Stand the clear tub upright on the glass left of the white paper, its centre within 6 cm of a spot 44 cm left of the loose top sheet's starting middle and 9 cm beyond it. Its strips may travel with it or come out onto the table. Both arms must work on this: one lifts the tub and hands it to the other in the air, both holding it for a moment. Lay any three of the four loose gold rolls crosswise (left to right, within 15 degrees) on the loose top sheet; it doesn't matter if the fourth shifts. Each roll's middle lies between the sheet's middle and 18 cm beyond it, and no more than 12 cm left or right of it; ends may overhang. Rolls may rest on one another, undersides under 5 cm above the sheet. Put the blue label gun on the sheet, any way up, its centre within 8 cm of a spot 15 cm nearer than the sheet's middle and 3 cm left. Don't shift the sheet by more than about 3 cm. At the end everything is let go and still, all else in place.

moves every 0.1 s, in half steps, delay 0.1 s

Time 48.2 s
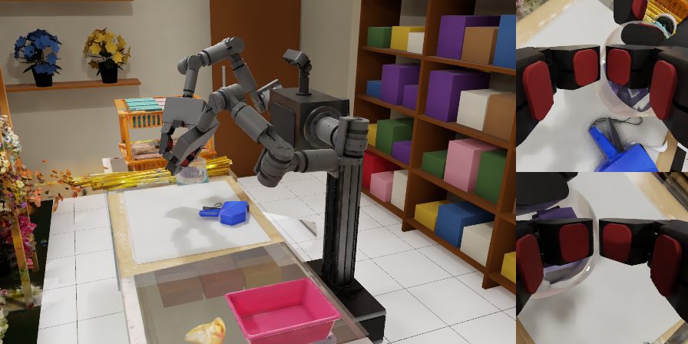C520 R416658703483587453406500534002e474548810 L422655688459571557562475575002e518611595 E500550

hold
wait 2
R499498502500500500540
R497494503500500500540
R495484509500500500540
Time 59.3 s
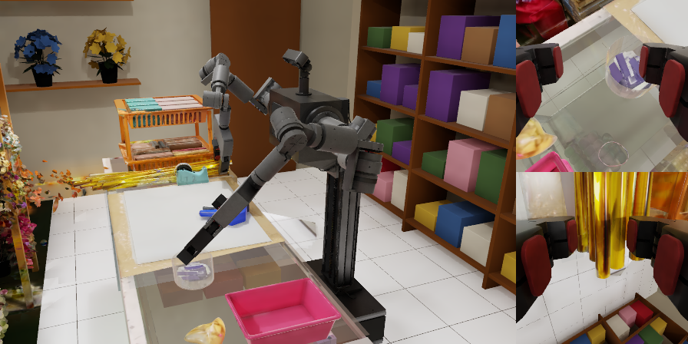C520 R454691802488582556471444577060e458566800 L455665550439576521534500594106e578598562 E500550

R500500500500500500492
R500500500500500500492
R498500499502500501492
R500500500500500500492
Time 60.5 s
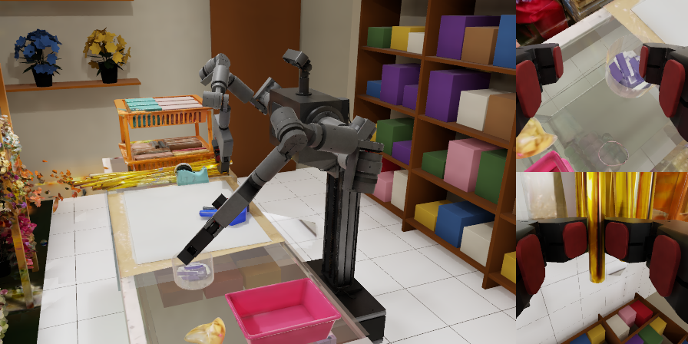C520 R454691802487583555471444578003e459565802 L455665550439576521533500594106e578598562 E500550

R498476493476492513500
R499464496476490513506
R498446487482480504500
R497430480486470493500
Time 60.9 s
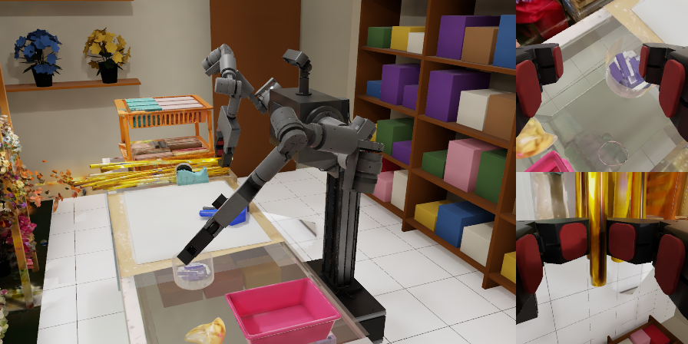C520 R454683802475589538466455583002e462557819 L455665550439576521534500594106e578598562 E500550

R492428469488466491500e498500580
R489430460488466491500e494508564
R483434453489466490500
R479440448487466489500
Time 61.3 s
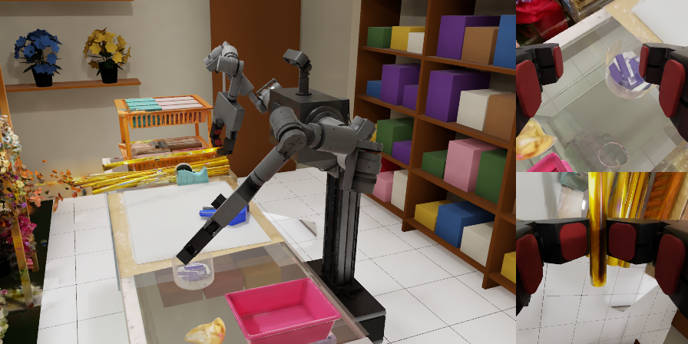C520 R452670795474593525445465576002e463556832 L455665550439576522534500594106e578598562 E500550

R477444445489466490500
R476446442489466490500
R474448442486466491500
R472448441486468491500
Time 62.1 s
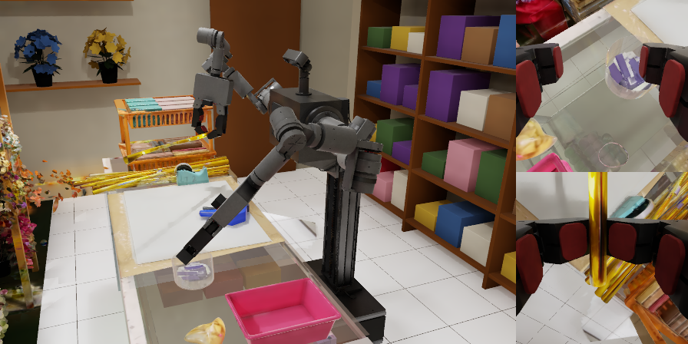C520 R441648771483598496411486544002e459561840 L455665550439576522534500594106e578598562 E500550

R502500501
hold
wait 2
R499502496501498498500e499500497
R501508485499494496500e496500492
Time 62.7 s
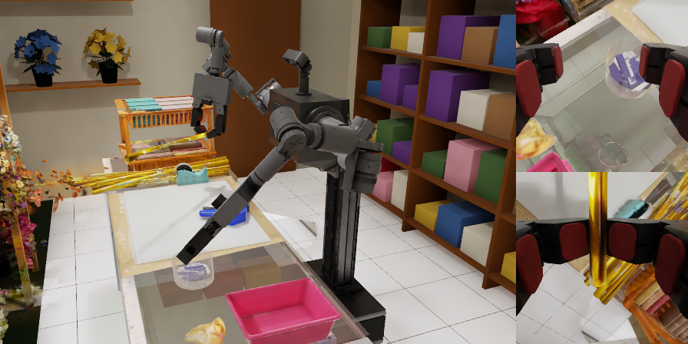C520 R441647770483598496411487543002e459561839 L455665550439576521534500594106e578598562 E500550

R501516473498490493500e496502488
R499524461498486493500e493502478
R494532451499482491500e491502471
R489540441497478490500e491504467
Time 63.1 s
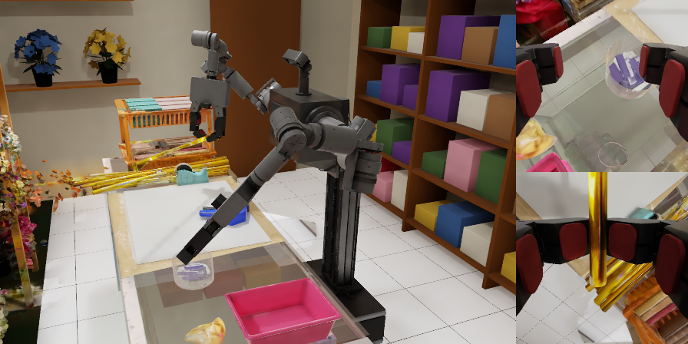C520 R441651764488599494407491535002e458561836 L455665550439576522534500594106e578598562 E500550

R483546434495476490500e490506464
R474550431495474492500e489508460
R462554429493474495500e488510457
R450556427492476499500e488512455
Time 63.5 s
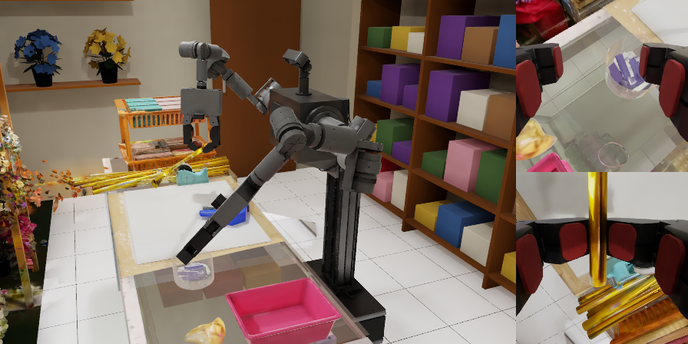C520 R436661750496599489402498517002e456563828 L455665550439576522534500594106e578598562 E500550

R435558432492476504500e489514454
R423562436492474505500e489518454
R415560442492476510500e489518454
R407558452495476515500e490520456
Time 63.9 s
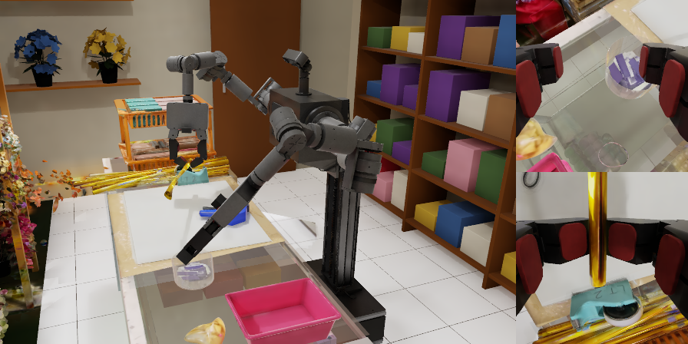C520 R419676734495598481400494497002e453567817 L455665550439576522534500594106e578598562 E500550

R401552462496476518500e492522457
R399546468498478518500e493522459
R402540477500480519500e493522459
R410534484501482520500e495518466
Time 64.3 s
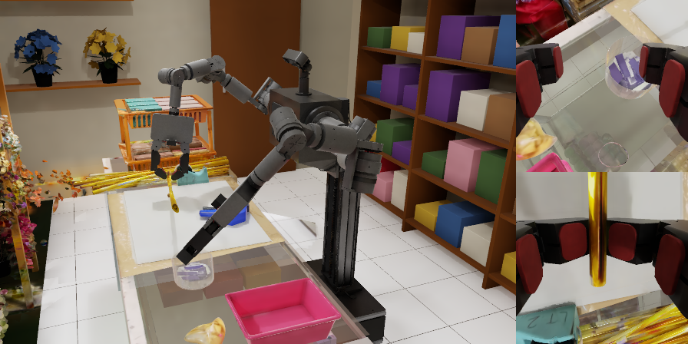C520 R400685727486597478403482482002e452570809 L455665550439576522534500594106e578598562 E500550

R419526490502484518500e496518471
R432518493503486516500e497516478
R451512495502490511500e497512484
R473508499502494507500e500506489
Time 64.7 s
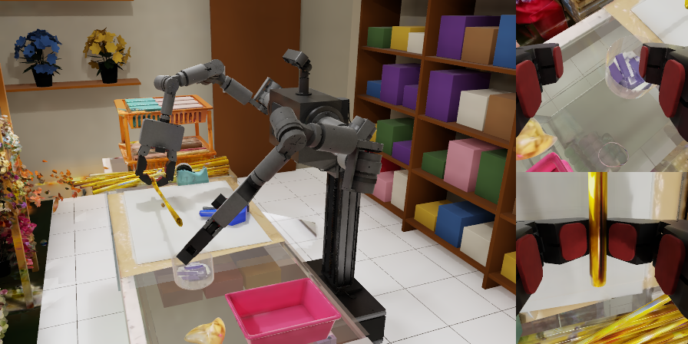C520 R384690725477595478409471471002e451574804 L455665550439576521534500594106e578598562 E500550

R490502498e499502496
hold
hold
hold
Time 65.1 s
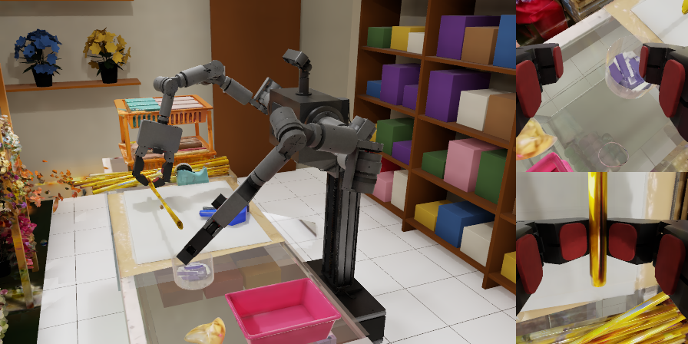C520 R381690725475594477410469469002e451575801 L455665550439576521534500594106e578598562 E500550

hold
R499516504506504500500e503512474
R495544509521508501500e515538418
R499554502530510506500e530560381
R512540490523506506500e530552405
R510516491509502503500e516524457
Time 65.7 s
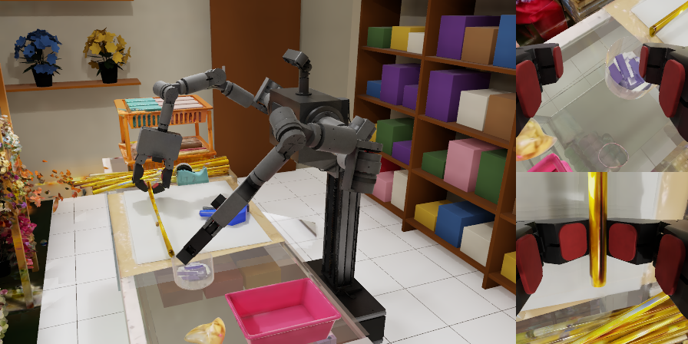C520 R382699725471596494409471469002e454582787 L455665550439576522534500594106e578598562 E500550

R503504499
hold
hold
hold
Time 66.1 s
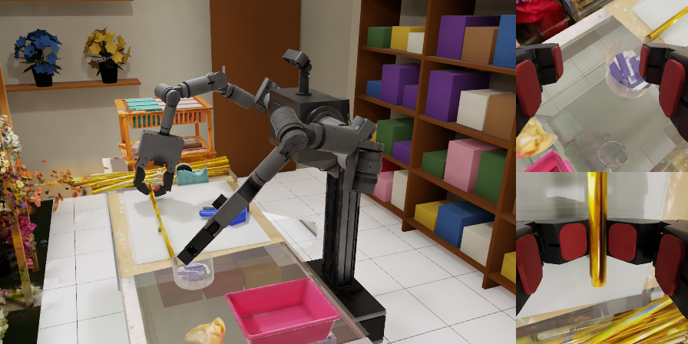C520 R382700724471595495410471469002e456584783 L455665550439576521533500594106e578598562 E500550

hold
R500496500500500500540
R500494500500500500540
R502488501500500500540
R502484501500500500540
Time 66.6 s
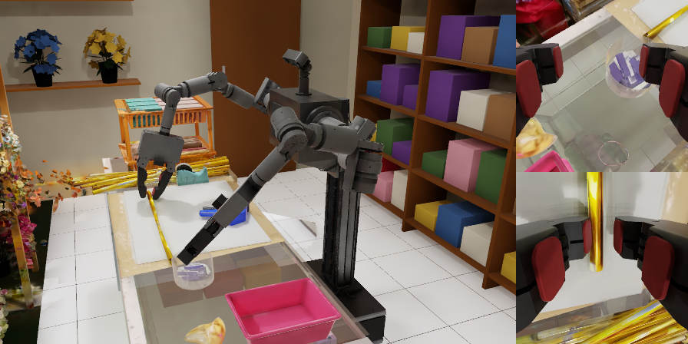C520 R381699724470595495410471469063e456584782 L455665550439576521533500594106e578598562 E500550

R504476501501510498540
R508466503499522496525
R519452507498526493509
R528440512498524493500
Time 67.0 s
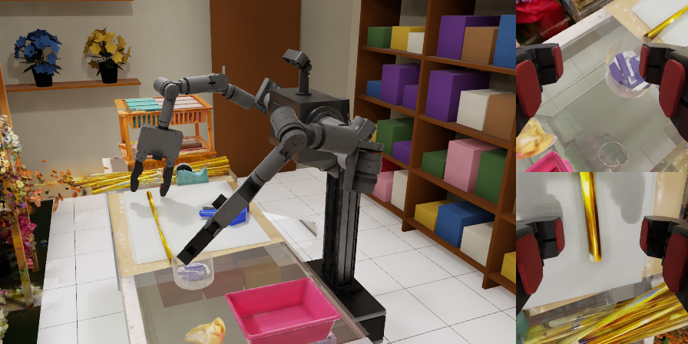C520 R382692725472596498406472479106e457585781 L455665550439576521533500594106e578598562 E500550

R547430523498524493500e518458504
R557422529498526495500
R562420535498526495500
R565424538498526495500
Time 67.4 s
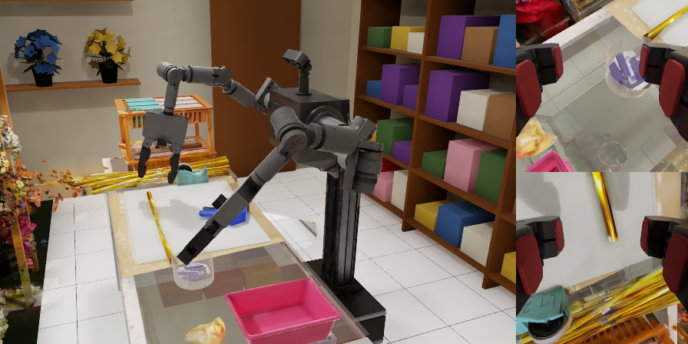C520 R392677730476597501403476498106e461577781 L455665550439576521533500594106e578598562 E500550

R567430539498526495500
R567428539498524495500
R570430540498524495500
R570432540498526495500
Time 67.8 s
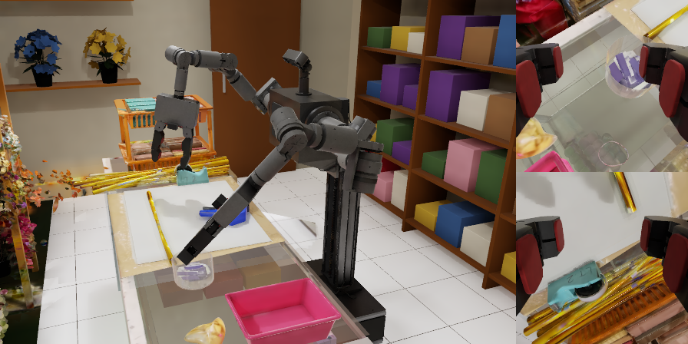C520 R409661740482598504404481519106e469562789 L455665550439576521533500594106e578598562 E500550

R540462525499516497500
R509490505
hold
hold
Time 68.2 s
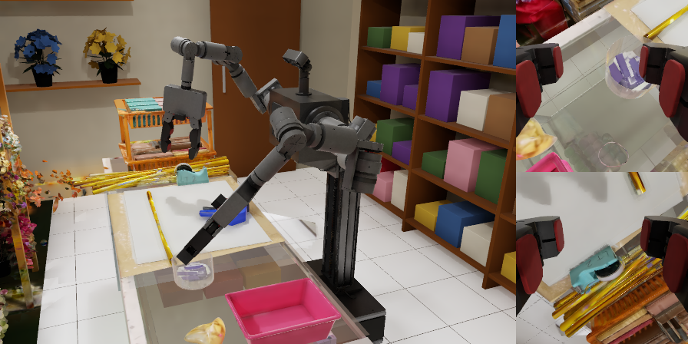C520 R414656743484599504405483526106e472557793 L455665550439576522534500594106e578598562 E500550

hold
R502500505e500496506
R511498517498506495500e495492519
R520496533497512490500e490490535
R532496548496516488500e486486550
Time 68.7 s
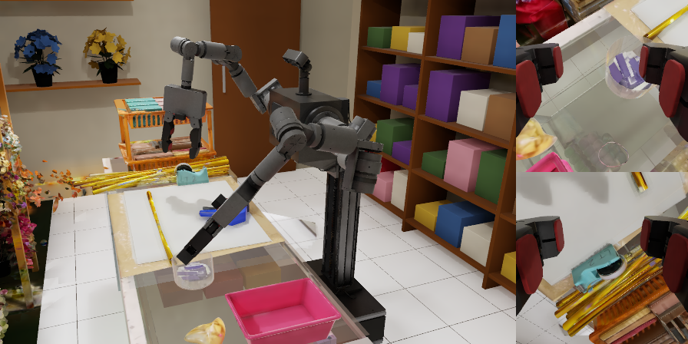C520 R416656745486599504405486529106e471556796 L455665550439576521534500594106e578598562 E500550

R544494561495520483500e484482569
R555490571494524481500e481486582
R565488579495526479500e480488597
R573486586496526477500e483494606
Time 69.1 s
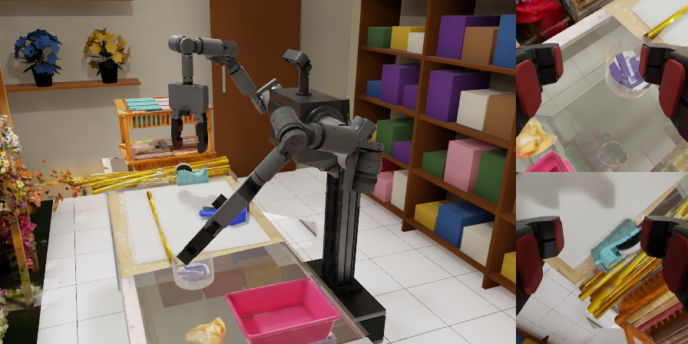C520 R426654759499600502410499544106e468553811 L455665550439576521533500594106e578598562 E500550

R580486591494526476500e486502620
R584486592495524479500e490510628
R587488594495524479500e494524634
R583490594495522483500e501536637
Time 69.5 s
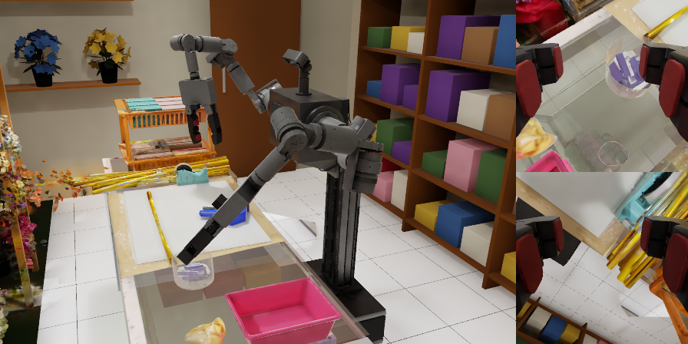C520 R444652778516599497421515560106e465554837 L455665550439576521533500594106e578598562 E500550

R578496596496520488500e508548635
R574504595495518492500e515564635
R565512592495518496500e520576626
R556522586496520501500e524586615
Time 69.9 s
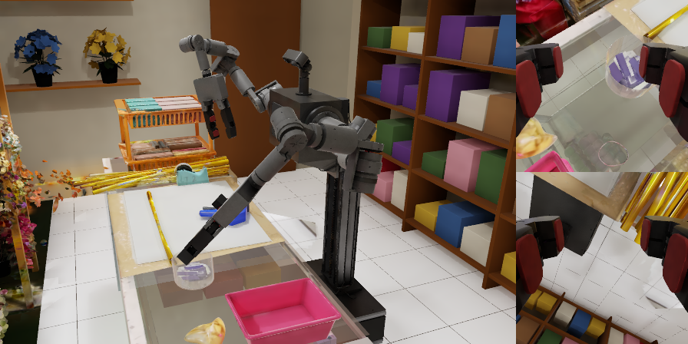C520 R461652799524597491433523570106e467566865 L455665550439576521534500594106e578598562 E500550

R544534578496520505500e528594604
R532542569495520507500e529600589
R521546559495522509500e533602574
R512550549495524513500e533604561
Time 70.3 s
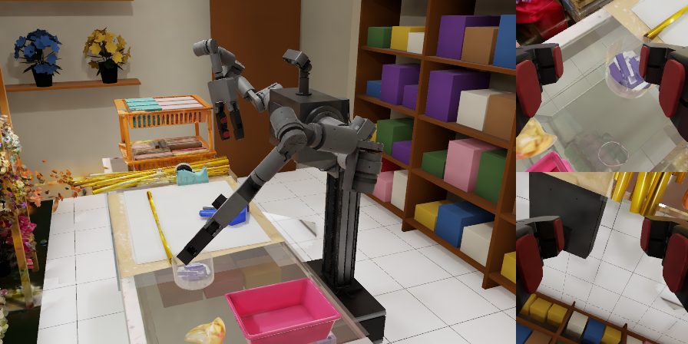C520 R470660815519597485443523579106e473585885 L455665550439576521534500594106e578598562 E500550

R503550537495524513500e532600548
R500550530493524512500e531594537
R496544522494522511500e531584526
R493538514494520511500e524568517
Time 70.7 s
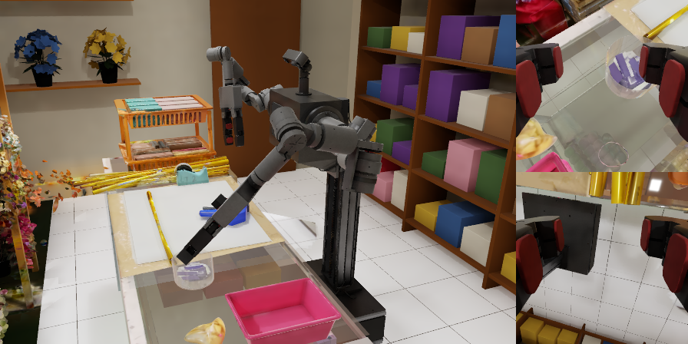C520 R471670823506598479456521587106e480605895 L455665550439576522534500594106e578598562 E500550

R494532511497518509500e519556511
R494522504498512506500e513538505
R497512503499506504500e506522502
Re504510501
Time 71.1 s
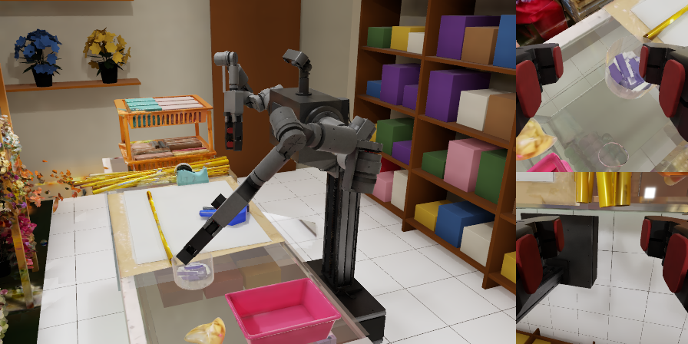C520 R470676825498597477464521591106e484616898 L455665550439576522534500594106e578598562 E500550

hold
hold
hold
hold
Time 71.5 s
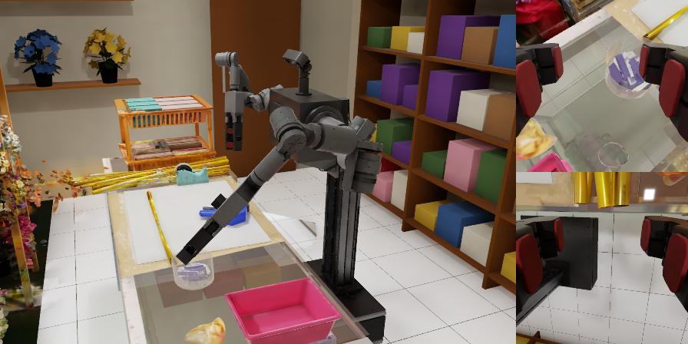C520 R469677825497597477465521591106e485618898 L455665550439576522534500594106e578598562 E500550

R492502497496502499500e504512501
R475514493487504500500e514544503
R458530491481506500500e528580499
R452546491477508498500e534598493
R458558493478508496500e539602486
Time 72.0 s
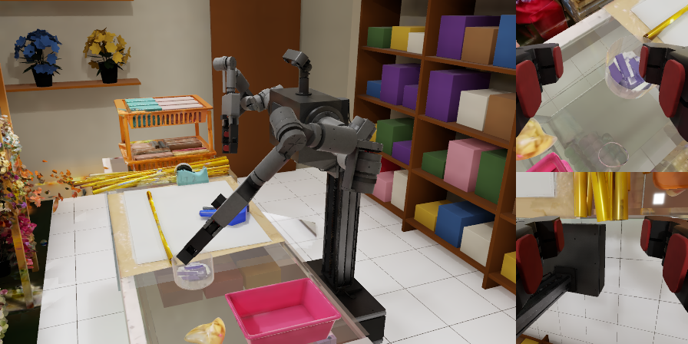C520 R463681824497594467468530590106e488628897 L455665550439576522534500594106e578598562 E500550

R472556496482506496500e537586481
R485540499489504496500e524556485
R494516500e509522493
hold
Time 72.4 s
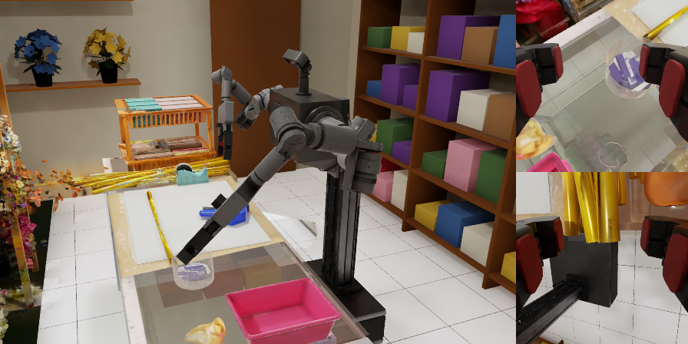C520 R458691823498590457472541587106e494644895 L455665550439576522534500594106e578598562 E500550

hold
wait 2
R499502504e503502499
R495504509e503504499
R495504509e503502499
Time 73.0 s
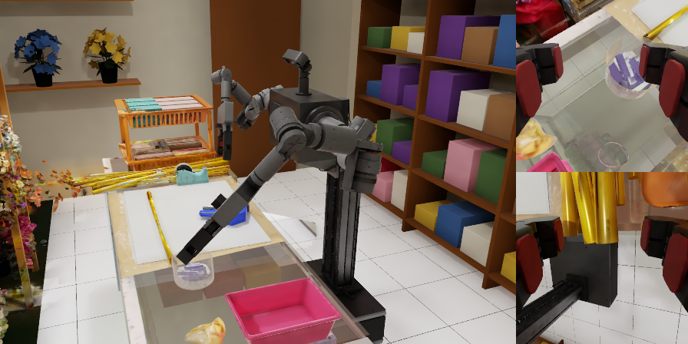C520 R457691823498590457472541587106e494645895 L455665550439576522534500594106e578598562 E500550

R497502503e502500501
hold
hold
hold
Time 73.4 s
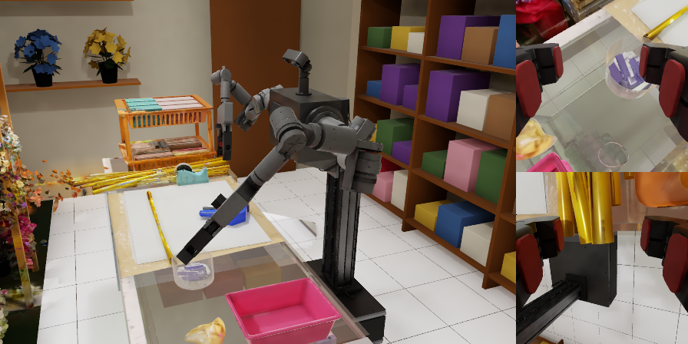C520 R457692824498590457472541587106e495645895 L455665550439576522534500594106e578598562 E500550

hold
R499496504500500500495
R496492505500500500495
R497492503500500500492
R497494503500500500492
R499498502500500500492
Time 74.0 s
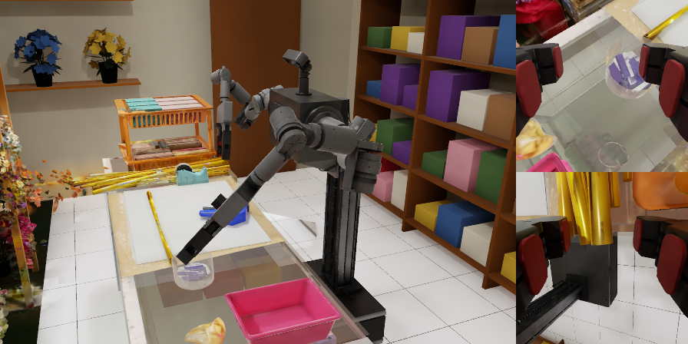C520 R456691825498590457472541587089e494644895 L455665550439576522534500594106e578598562 E500550

R500500500500500500492e509492505
R500500500500500500492e509492505
R500498500500500500492
R500498500500500500492
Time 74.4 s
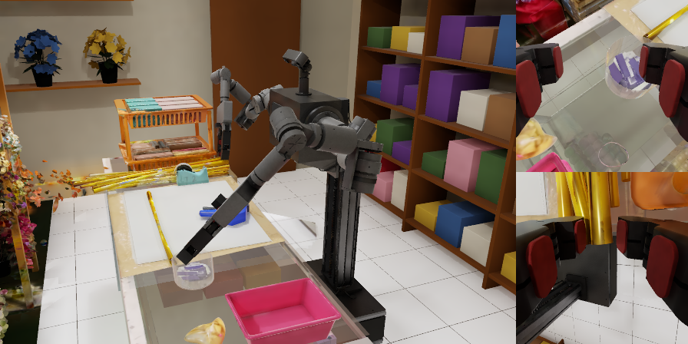C520 R456690825498590457472541587060e495643895 L455665550439576522534500594106e578598562 E500550

R500500500500500500492
R500500500500500500492
R500500500500500500492
R500500500500500500493
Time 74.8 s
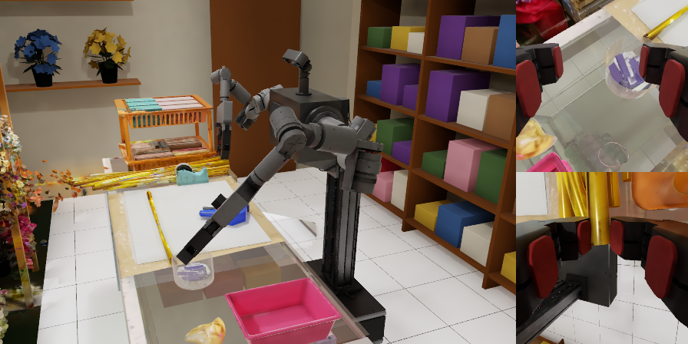C520 R456690825498590456472541587036e495643895 L455665550439576522534500594106e578598562 E500550

R500498500500500500492
R500498500500500500495
R500500500500500500492
R500500500500500500496
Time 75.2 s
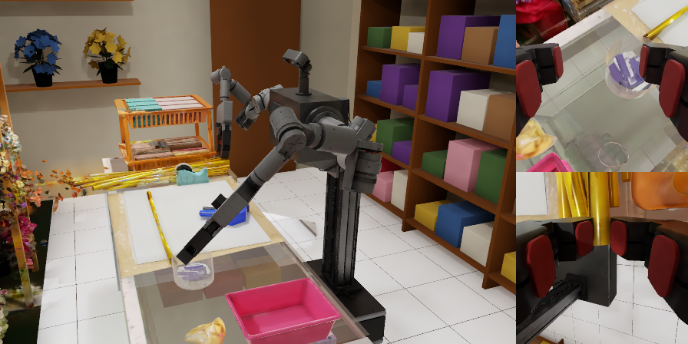C520 R456690825498590457472541587003e495643895 L455665550439576522534500594106e578598562 E500550

hold
hold
hold
R500494500500500500506
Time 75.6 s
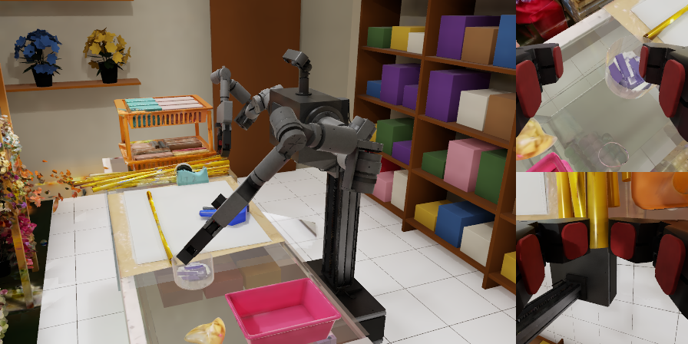C520 R456690825498590457472541587003e495642896 L455665550439576522534500594106e578598562 E500550

R500488500
R503476499513496505500
R503466497527492508500
R506446489529492508500
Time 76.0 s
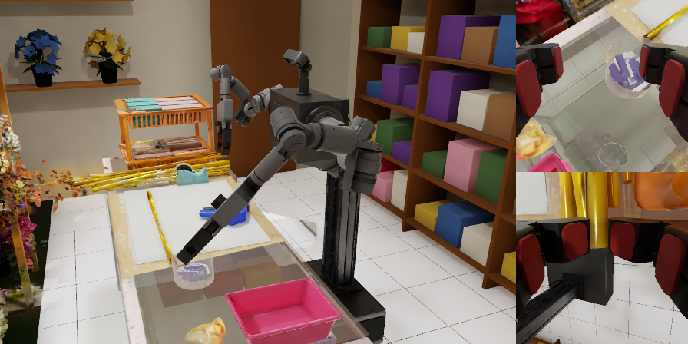C520 R457687825497593463470535589003e491635896 L455665550439576522534500594106e578598562 E500550

R509430482531492509500
R510430474533492510500
R511432464531492509500
R509440457526486510500
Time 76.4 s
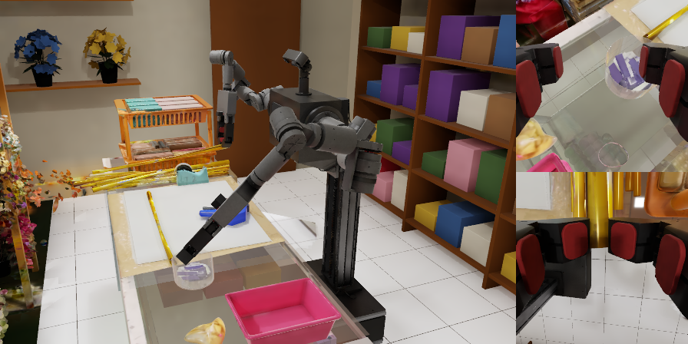C520 R458673820492598484463512592003e480602894 L455665550439576522534500594106e578598562 E500550

R508446448520480509500e468374423
R503450444512472509500e470414430
R499454438505466508500
R493458438504464506500
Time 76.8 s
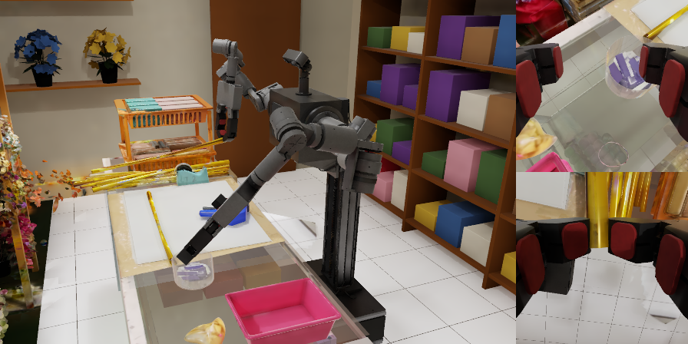C520 R459660807487599494445498584003e473573878 L455665550439576521534500594106e578598562 E500550

R487458438504464506500
R481458440504466508500
R479458441502466507500
R474458442502466505500
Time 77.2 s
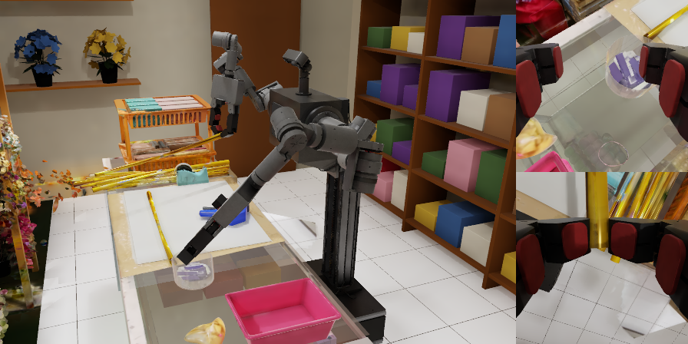C520 R456652795484598493428493569003e472564869 L455665550439576521534500594106e578598562 E500550

R471458445504464506500
R468456448504464508500
R467456450504466508500
R481474472503482503500
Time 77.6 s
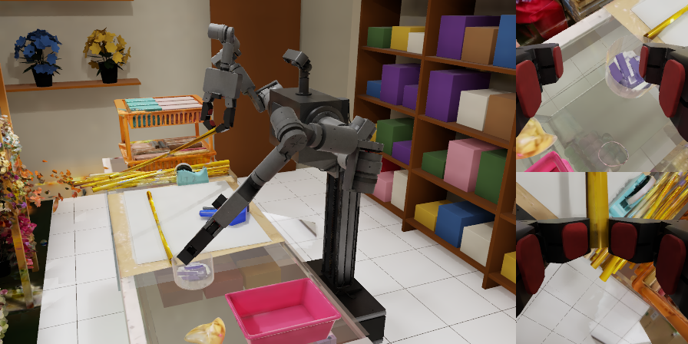C520 R449643783481598489412488547003e470559859 L455665550439576521534500594106e578598562 E500550

R496494494
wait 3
R501502496500498500500e500500500
R500506487499494497500e497500497
R497512478498490495500e493500491
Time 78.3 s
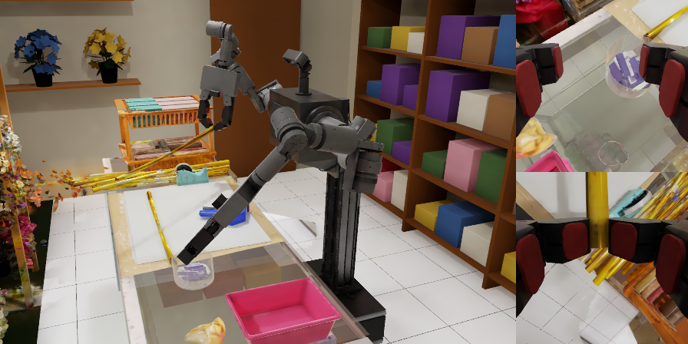C520 R448641780481598489410487541003e470557856 L455665550439576521533500594106e578598562 E500550

R495516468498486493500e490500486
R492520457497484490500e487500478
R489528449495480490500e483502477
R482532444495478490500e482504474
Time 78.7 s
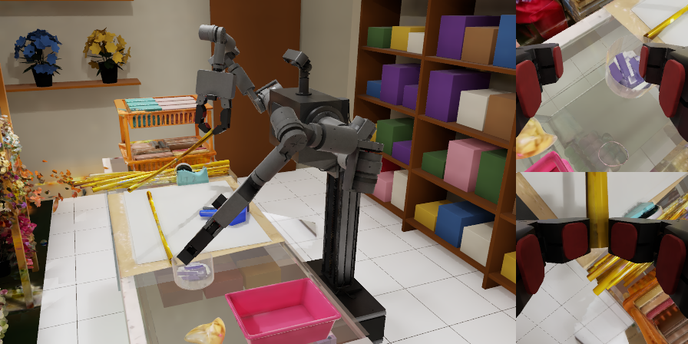C520 R446645773488598485405493531003e467558853 L455665550439576521534500594106e578598562 E500550

R473534439495476492500e479504469
R465540438492476493500e477506468
R454546439491476495500e477508470
R443550441490476498500e476510468
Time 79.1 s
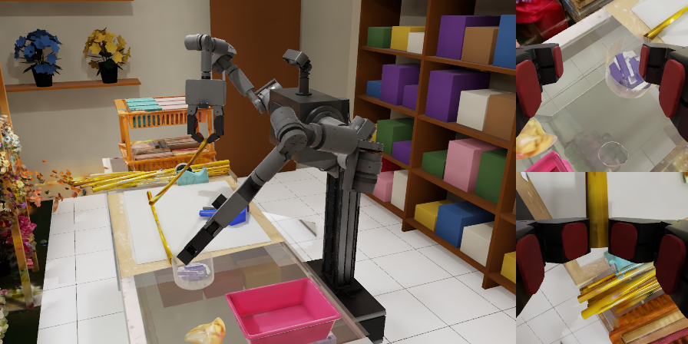C520 R439653760497598479401500514003e463559847 L455665550439576521534500594106e578598562 E500550

R432554446491476501500e474514467
R423556453492478505500e472516464
R418560462493478508500e476516466
R412564472497478509500e474518465
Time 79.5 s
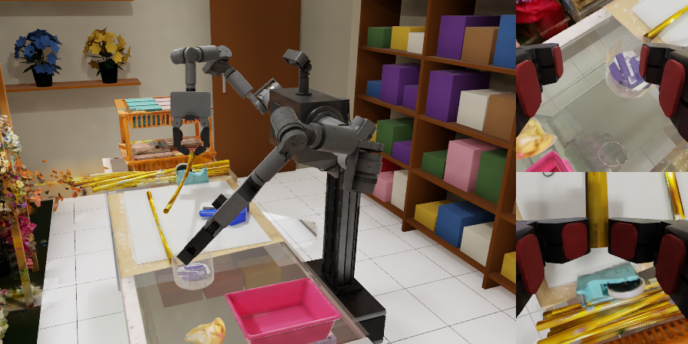C520 R422666748499596472400497493003e457562839 L455665550439576521534500594106e578598562 E500550

R407564481498480512500e476518466
R406564489497482514500e480518474
R409560499499484515500e481518476
R414556507503484516500e483518477
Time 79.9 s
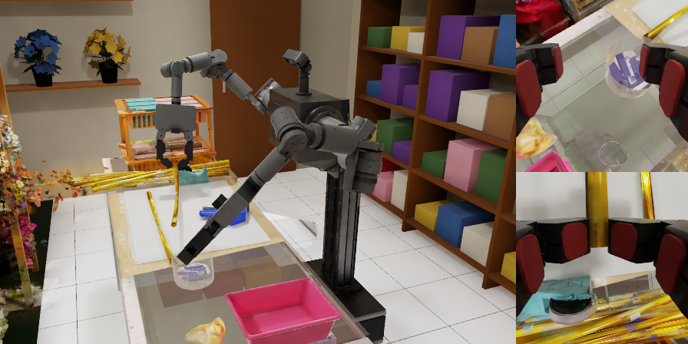C520 R404678745494595470403488481003e453566832 L455665550439576521533500594106e578598562 E500550

R423550512503486516500e484516479
R434542512503488514500e487514483
R445532512503490510500e489514483
R462524512504492508500e492510487
